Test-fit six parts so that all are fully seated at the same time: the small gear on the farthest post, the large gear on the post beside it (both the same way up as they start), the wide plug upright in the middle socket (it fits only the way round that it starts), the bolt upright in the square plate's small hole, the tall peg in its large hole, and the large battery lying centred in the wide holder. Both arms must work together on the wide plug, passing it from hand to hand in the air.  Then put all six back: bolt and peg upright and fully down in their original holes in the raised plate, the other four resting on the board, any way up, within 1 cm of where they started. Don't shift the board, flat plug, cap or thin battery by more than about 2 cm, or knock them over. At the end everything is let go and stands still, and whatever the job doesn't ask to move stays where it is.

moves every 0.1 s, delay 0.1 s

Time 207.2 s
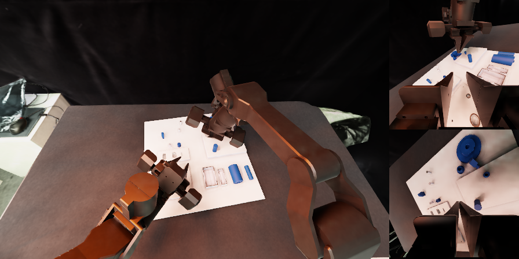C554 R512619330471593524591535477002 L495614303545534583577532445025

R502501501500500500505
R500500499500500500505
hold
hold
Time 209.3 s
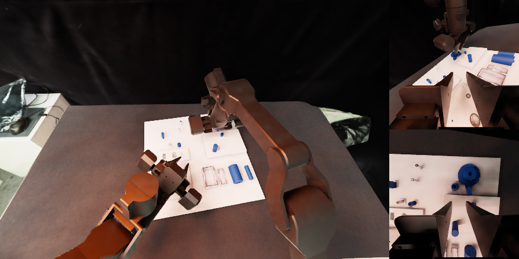C554 R519624341491595530597502525027 L495614303545534583577532445025

R503504506502493495500
R503503505503494495500
R503504504502494495500
R503503505502494495500
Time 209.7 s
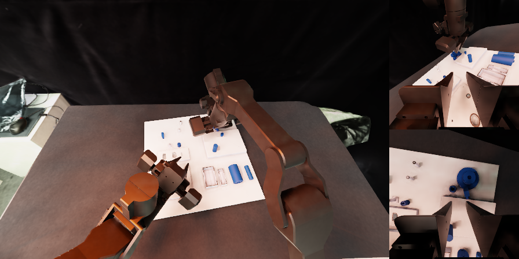C554 R520625343494594533594494534027 L495614303545534583577532445025

R502501505502495496500
R502502504501495496500
R502502504501495496500
R502502504502495496500
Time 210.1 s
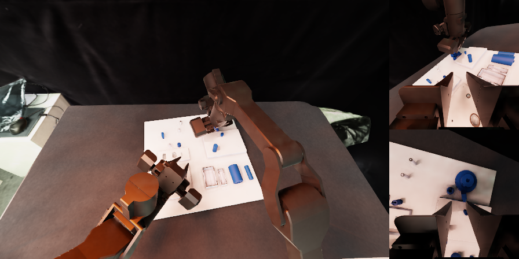C554 R521626345497594534590488541027 L495614303545534583577532445025

R502503504502496497500
R503502503501496497500
R502501503501496497500
R502502504502495497500
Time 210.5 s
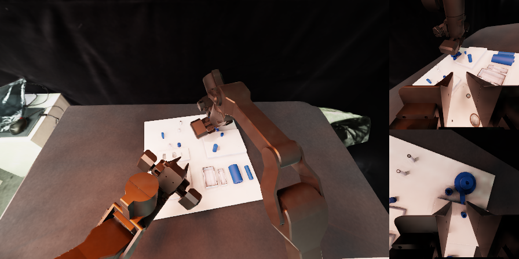C554 R521626346499593536587483546027 L495614303545534583577532445025

R503502504502495496500
R502503504501495496500
R501501502501497498500
hold
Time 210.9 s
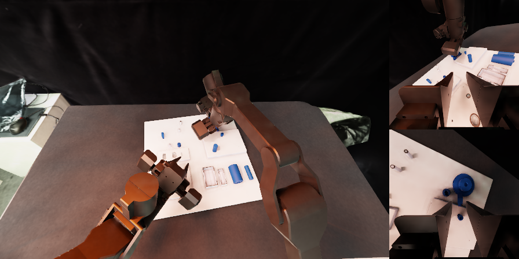C554 R522627348500593538583479551027 L495614303545534583577532445025

hold
hold
hold
R502505503501501499500
R503509505502501498500
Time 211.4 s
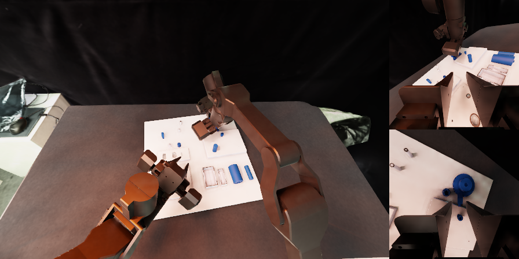C554 R522628348501592539583478551027 L495614303545534583577532445025

R502513506
R501514506
R501512505
R501510504
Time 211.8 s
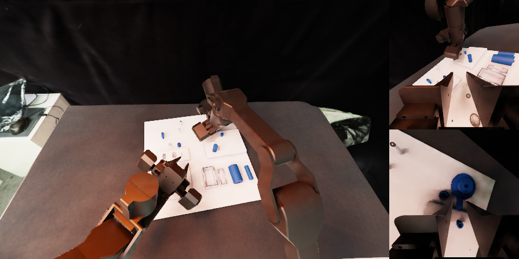C554 R523633350502592540583476550027 L495614303545534583577532445025

R500505502
R500502501
R499501500500500500479
R499500500500500500479
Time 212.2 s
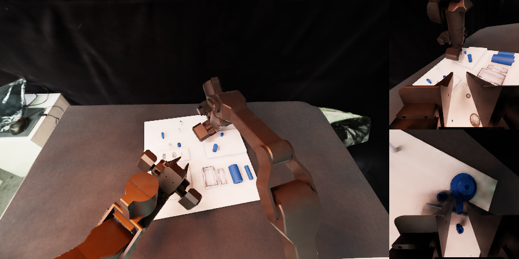C554 R523634351502592540583476550014 L495614303545534583577532445025

R500501500500500500493
hold
hold
hold
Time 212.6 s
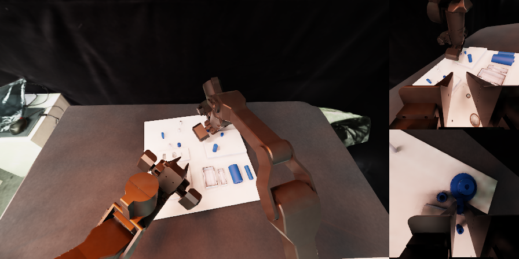C554 R523634351502592540583476550009 L495614303545534583577532445025

R500496499
R501491500
R500487500504500501500
R501484501508500502500
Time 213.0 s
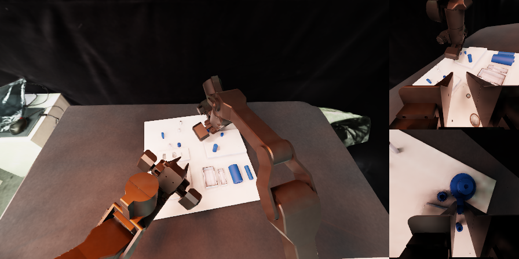C554 R523631350502591541583476550009 L495614303545534583577532445025

R504487499511500504500
R506487499512500506500
R509490498512500507500
R511491498511500508500
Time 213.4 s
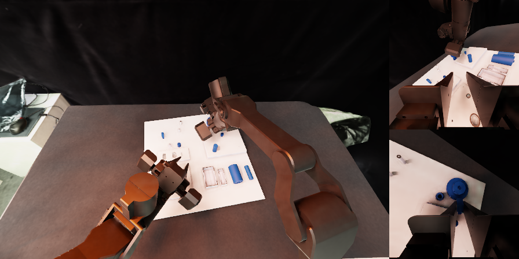C554 R525626350496584555585474545009 L495614303545534583577532445025

R512495497511500509500
R512495497511501509500
R512495497511501509500
R512495497510500509500
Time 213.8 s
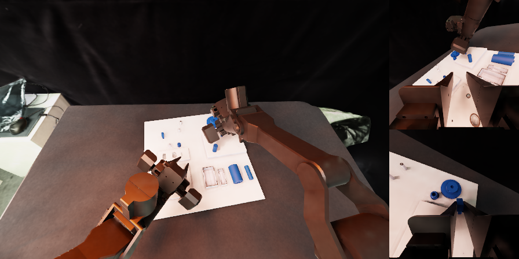C554 R530625349488573567589478541009 L495614303545534583577532445025

R512495496510500509500
R512496497509500508500
R508497498506500505500
R507496498506500505500
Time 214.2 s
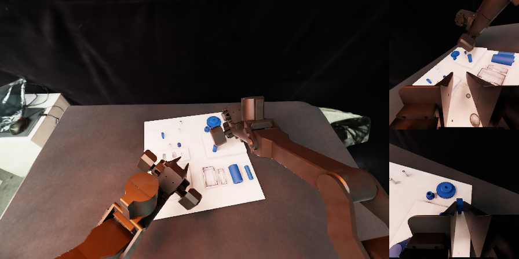C554 R535623348480563575591483538009 L495614303545534583577532445025

R507496498507500506500
R509497498507501506500
R507498498508500506500
R506499498508500506500
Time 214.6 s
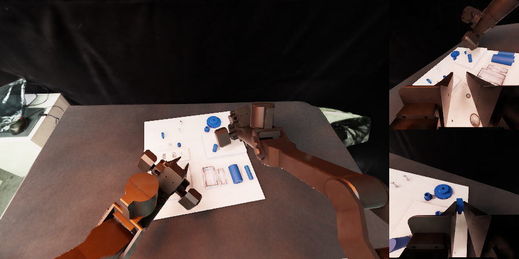C554 R538622347477554581592486536009 L495614303545534583577532445025

R505499498507500506500
R504499499504500504500
R503500499505500504500
R503501499506500505500
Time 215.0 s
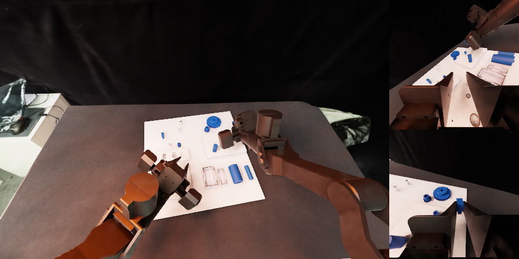C554 R539622347474546585593489535009 L495614303545534583577532445025

R503503499506501506500
R502501499504501504500
R502502499504500504500
R501503499505500504500
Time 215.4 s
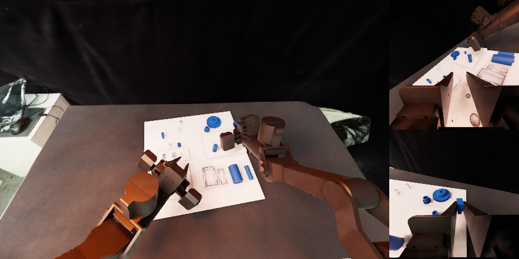C554 R540623346472538588594493534009 L495614303545534583577532445025

R501504500506500504500
R501504500505500505500
R501502500504500503500
R500502499504500503500
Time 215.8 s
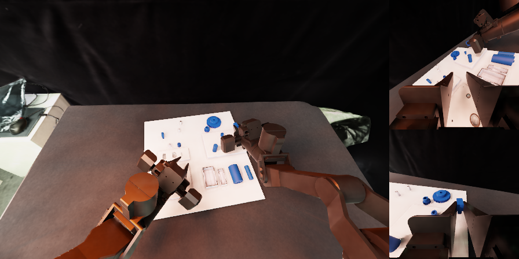C554 R541624346470530590594496533009 L495614303545534583577532445025

R500503500504500504500
R500504499504500504500
R500503499504500504500
R500503500503500503500
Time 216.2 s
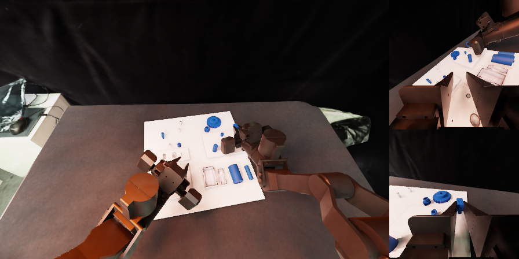C554 R541626346469524592595498532009 L495614303545534583577532445025

R500501500
hold
hold
hold
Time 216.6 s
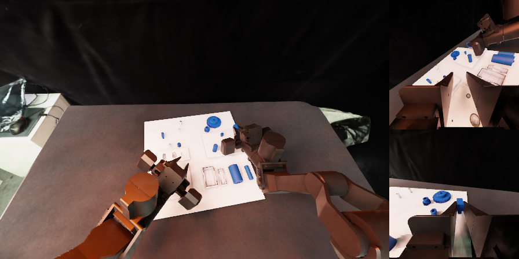C554 R541626346468522592595499532009 L495614303545534583577532445025

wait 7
R500504499
R501507499
R500507499
R500506500
R500504500
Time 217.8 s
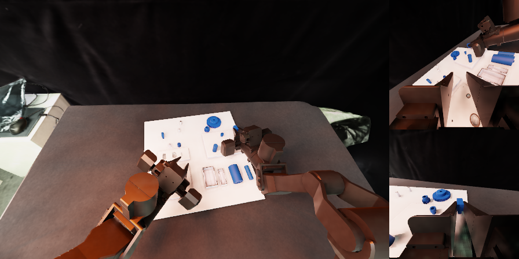C554 R541628346468522592595499532009 L495614303545534583577532445025

R500504500
hold
hold
R500500500501500500506
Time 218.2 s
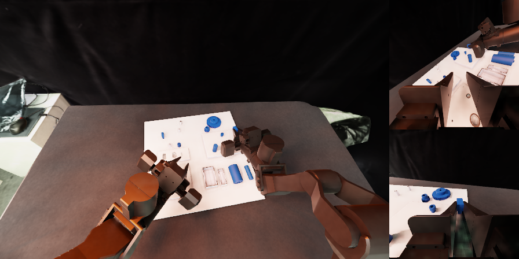C554 R541629346468522592595499532009 L495614303545534583577532445025

R500500500501500500506
hold
hold
hold
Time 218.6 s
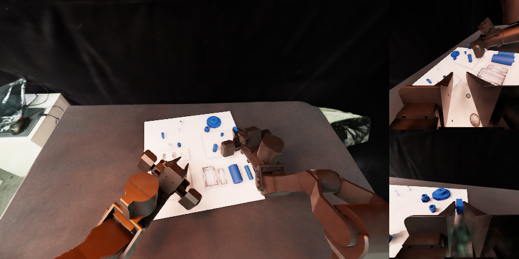C554 R541629346468521592595499532014 L495614303545534583577532445025

hold
R500500500500500500510
R500500500500500500510
R500500500500500500505
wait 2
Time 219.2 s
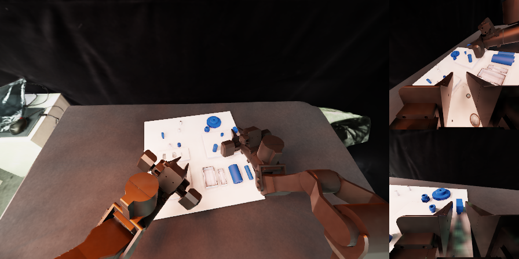C554 R541629346468521592595499532024 L495614303545534583577532445025

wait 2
R500494500500500500505
R500489500500500500505
R500489498495500498500
R501491497490500496500
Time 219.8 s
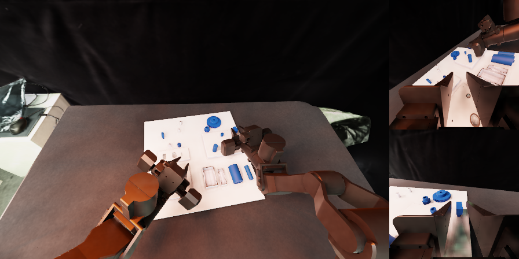C554 R541626346469523592595500532029 L495614303545534583577532445025

R501494498487500496500
R501495498486500495500
R502497498486500495500
R502498497486500495500
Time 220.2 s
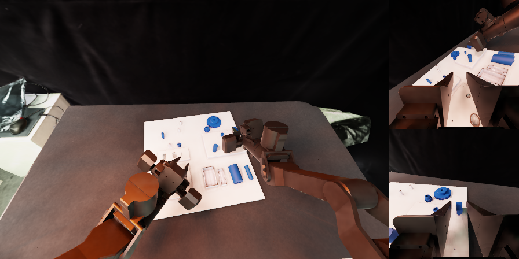C554 R541624344470543585594500533029 L495614303545534583577532445025

R501498497487500495500
R501498497487501495500
R501497497486501495500
R501497497486500495500
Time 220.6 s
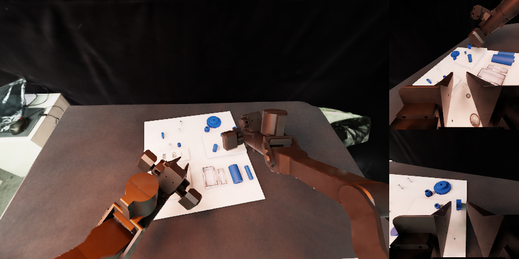C554 R542624343474560576595500532029 L495614303545534583577532445025

R502497497487500495500
R502497497487500495500
R501498497486500495500
R501498497486500495500
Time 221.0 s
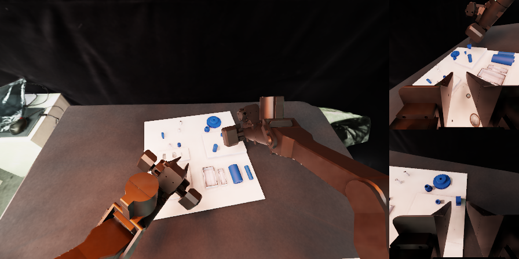C554 R542623341479575563595500533029 L495614303545534583577532445025

R501498497487500495500
R501498497488500496500
R501499498493500498500
hold
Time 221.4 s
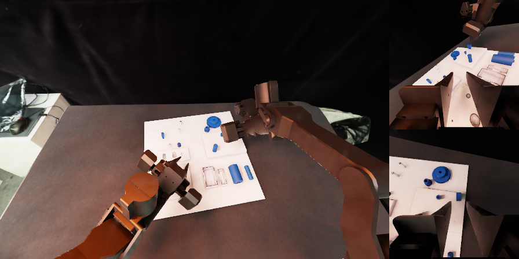C554 R542622340482585550594500533029 L495614303545534583577532445025

hold
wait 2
R500504503
R498507506
R498509507
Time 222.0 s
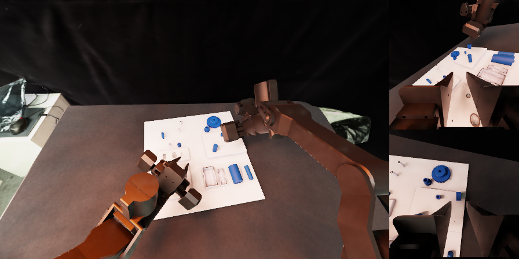C554 R543624341482585550594500533029 L495614303545534583577532445025

R497509506500500499500
R498505504
R499505504
R499505504
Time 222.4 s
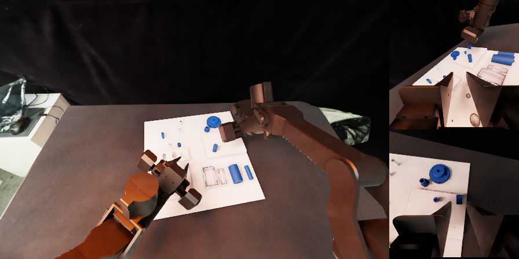C554 R542626343483585550594499533029 L495614303545534583577532445025

R499507504
R499504503
R498503503
R499504503
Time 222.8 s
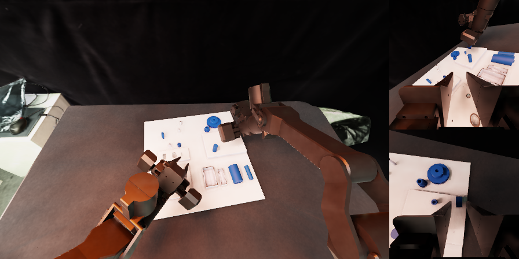C554 R542628344483585550594499533029 L495614303545534583577532445025

R499505502
R500502501
hold
R500500500500500500477
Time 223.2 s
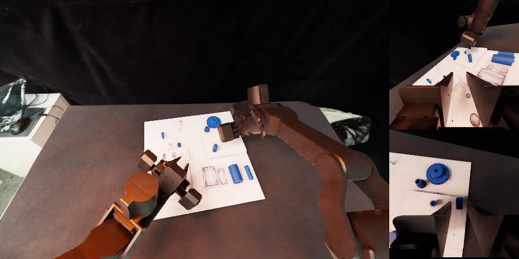C554 R541630345483585550594499533029 L495614303545534583577532445025

R500500500500500500477
R500500500500500500490
hold
hold
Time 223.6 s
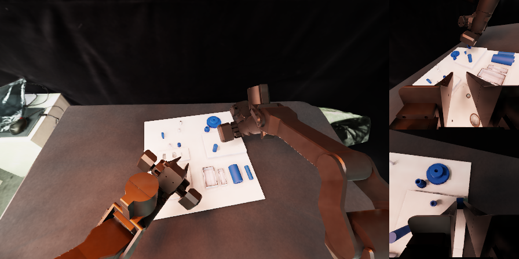C554 R541630345483585550594499533009 L495614303545534583577532445025

hold
R500496500
R500491500
R500488500
R500488500
R500493500
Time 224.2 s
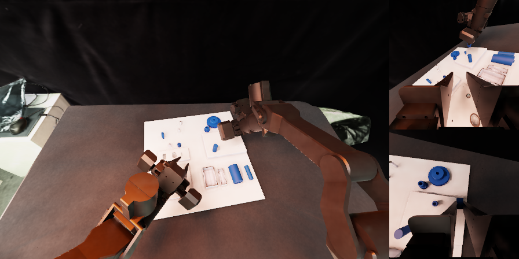C554 R541626345483585550594499533009 L495614303545534583577532445025

R500497500
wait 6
R498500499
R494499497498502503500
R488498494496504506500
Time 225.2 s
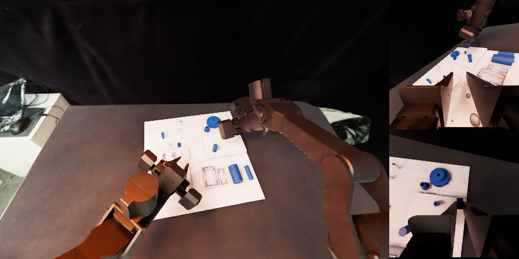C554 R541625344483585549595500532009 L495614303545534583577532445026

R482496492494507508500
R477496488491509510500
R474493485490511511500
R471493483488513512500
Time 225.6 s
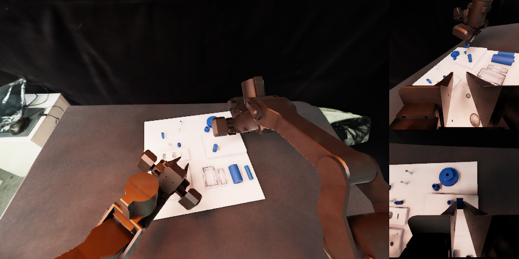C554 R532623340478588542597515519009 L495614303545534583577532445026

R469492480486514512500
R468490478485515512500
R468491475484516511500
R469490474484516510500
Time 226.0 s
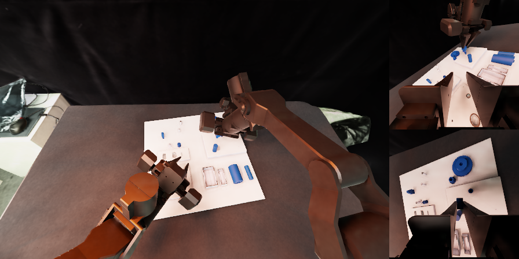C554 R520619332472591530595532494009 L495614303545534583577532445026

R471490473484516509500
R473489473484516508500
R475490474484515507500
R478490477486514505500
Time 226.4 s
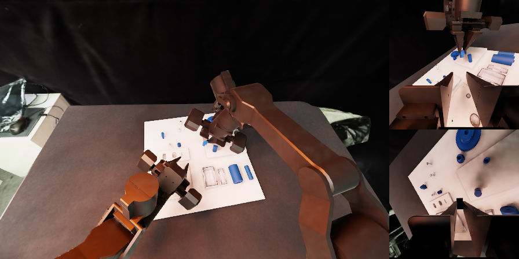C554 R509615321467593517586537466009 L495614303545534583577532445026

R482491479488512504500
R486492482490510503500
R490494487492507502500
R494497493495504501500
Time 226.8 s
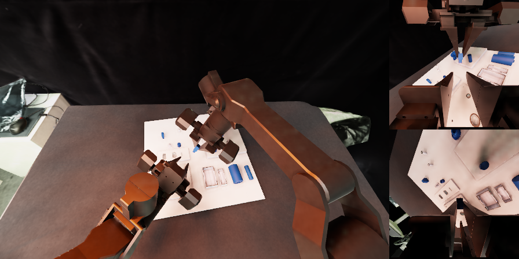C554 R503612314465594508579533448009 L495614303545534583577532445026

R497499497
hold
hold
hold
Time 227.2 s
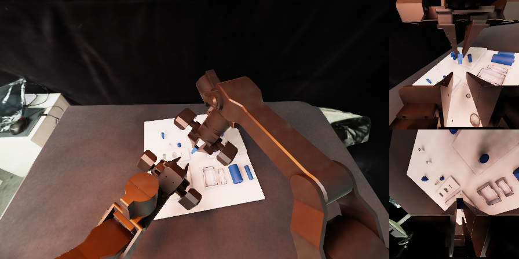C554 R502612313465594507578533446009 L495614303545534583577532445026

hold
L503501504
L505502507
L504501506
L504501505
L505501506500501499500
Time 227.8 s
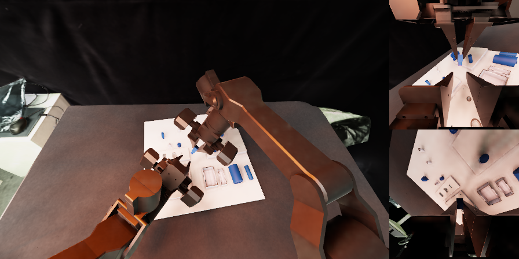C554 R502612313465594507578533446009 L496615305545534583577532445026

L505501507
L503500504
L503500504
L503501505
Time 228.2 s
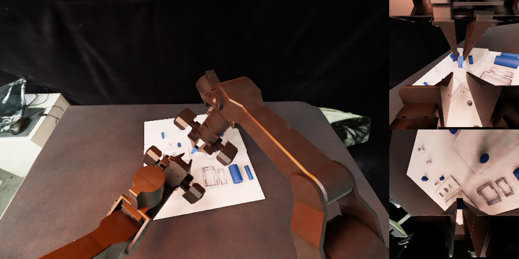C554 R502612313465594507578533446009 L497616307545534582577532445026

L503501505
L503501504
L503500503
L502501503
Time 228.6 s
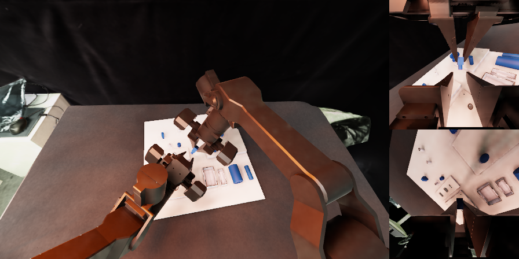C554 R502612313465594507578533446009 L499616309545534582577532445026

L502500504
L502501504
L502500504
L502501504
